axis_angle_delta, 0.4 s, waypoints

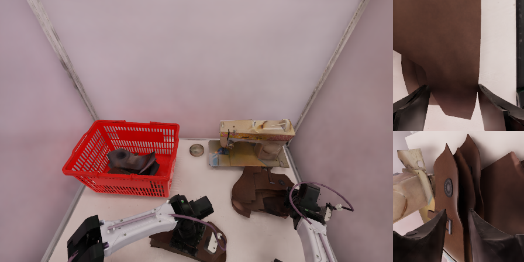R 297 -440 114, 60 -44 -67, -65 23 -73, 25. L 133 22 89, -17 -13 -98, -92 38 11, 57. Camera -68 -22 878, 71 -2 -71, -3 -100 0

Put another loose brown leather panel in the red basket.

right position: 0.7 -0.5 -0.5; rotation: 0.45 -0.65 0.61 0.5; gripper: 2.6
left position: 4.3 1.4 12.4; rotation: -0.41 0.13 0.90 30.5; gripper: 4.2
